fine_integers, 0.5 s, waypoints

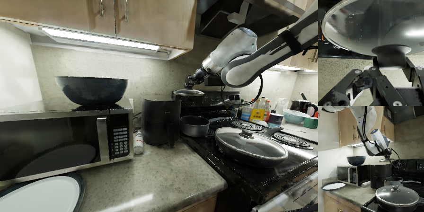R 774 -19 328, 83 0 -56, -1 100 -3, 41. Camera 262 427 331, 88 -42 -21, -42 -91 3
77391,-1942,32762,-305,21637,-221,4124

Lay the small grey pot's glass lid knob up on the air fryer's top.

87644,8156,32214,-1130,21404,409,163
